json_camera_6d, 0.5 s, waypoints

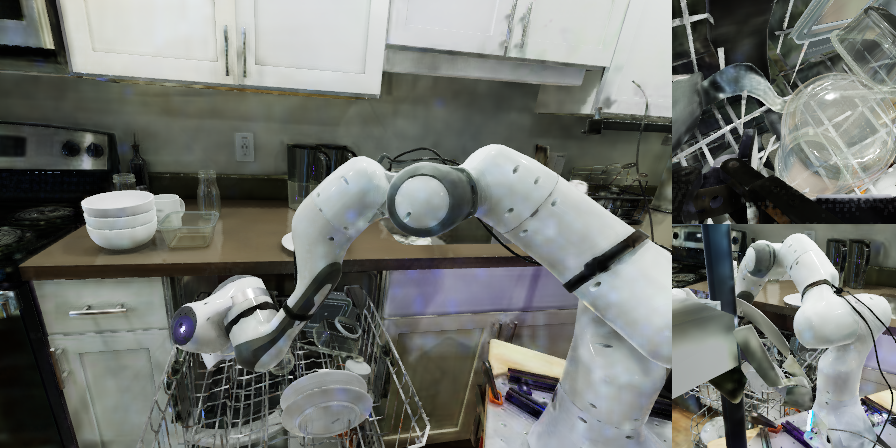R -164 311 874, 31 38 87, 94 2 -35, 85. Camera 390, 6 -94 -33
{"arm": {"position": [-0.164, 0.311, 0.874], "rotation": [0.152, -0.925, 0.349, 0.938, 0.023, -0.347], "gripper": 0.085}}

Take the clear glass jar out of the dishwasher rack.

{"arm": {"position": [-0.163, 0.308, 0.873], "rotation": [0.153, -0.924, 0.350, 0.936, 0.022, -0.352], "gripper": 0.085}}
